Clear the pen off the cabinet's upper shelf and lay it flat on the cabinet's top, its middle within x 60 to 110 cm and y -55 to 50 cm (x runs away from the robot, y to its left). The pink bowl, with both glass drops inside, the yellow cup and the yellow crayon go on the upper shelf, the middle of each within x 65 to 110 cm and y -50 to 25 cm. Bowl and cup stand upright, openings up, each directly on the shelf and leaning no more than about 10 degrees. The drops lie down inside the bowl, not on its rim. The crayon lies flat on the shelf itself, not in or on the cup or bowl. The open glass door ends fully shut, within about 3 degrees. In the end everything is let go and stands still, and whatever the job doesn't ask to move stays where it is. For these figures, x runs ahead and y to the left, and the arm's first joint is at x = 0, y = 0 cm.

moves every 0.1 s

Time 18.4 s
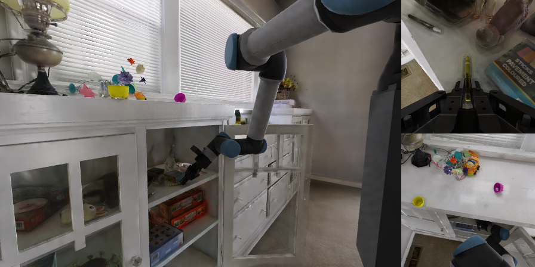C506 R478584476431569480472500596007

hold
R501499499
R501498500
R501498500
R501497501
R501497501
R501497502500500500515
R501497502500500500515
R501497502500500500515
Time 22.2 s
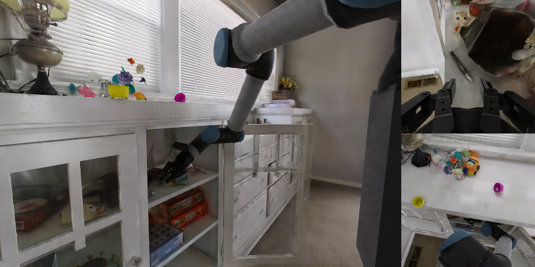C506 R459574457438553443433500574037

R478513469498492502500
R490509483499496501500
R497507490
R499506493
R501505495
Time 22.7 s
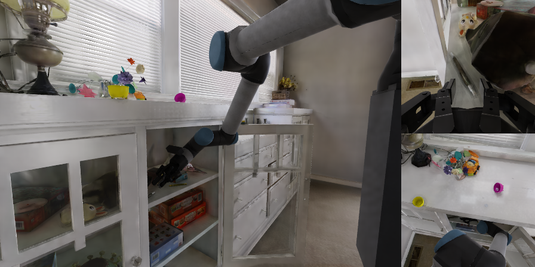C506 R453577450441552438428500569037

R501504497
R501502499
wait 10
R500500500
R499500500
R499501499
R498502498
R498502498
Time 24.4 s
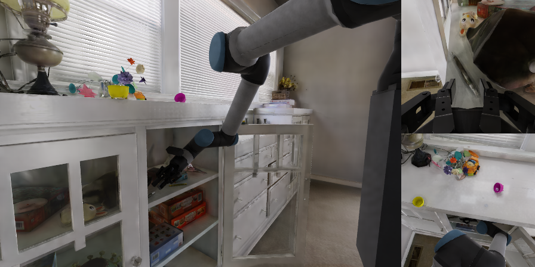C506 R453578449441551438428500569037

R497503497
R497504496
R497504495
R497505495
R497505494
R497506494
